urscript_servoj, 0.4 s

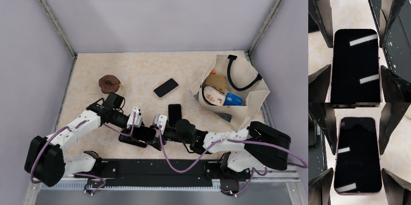R joints 64 78 22 43 -12 -2, 136 49 132, 23 95 -21, 97 -24 -3, 74. L joints -27 69 42 -41 58 64, 147 92 130, -22 -84 -49, -97 24 3, 75. Camera -163 -5 955, 49 4 -87, 1 -100 -4
servoj([1.1226, 1.3605, 0.3923, 0.7589, -0.2021, -0.0286]) # right
rq_move(37) # right
servoj([-0.4724, 1.2091, 0.7287, -0.7144, 1.0043, 1.1126]) # left
rq_move(33) # left

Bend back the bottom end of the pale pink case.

servoj([1.1234, 1.3573, 0.3927, 0.7360, -0.2017, -0.0242]) # right
rq_move(39) # right
servoj([-0.4725, 1.2091, 0.7287, -0.7139, 1.0043, 1.1107]) # left
rq_move(77) # left
